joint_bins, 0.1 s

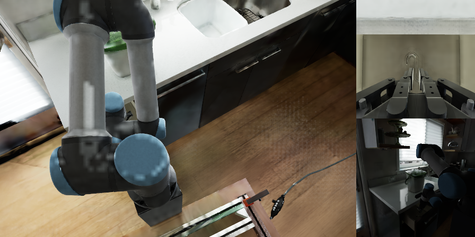R joints -200 -21 142 -225 -83 -27, 387 37 -82, 27 4 -96, 13 -99 0, 12. Camera -204 0 849, 47 -20 -86, -41 -91 -1

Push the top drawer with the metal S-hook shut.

128 128 128 128 128 128 34
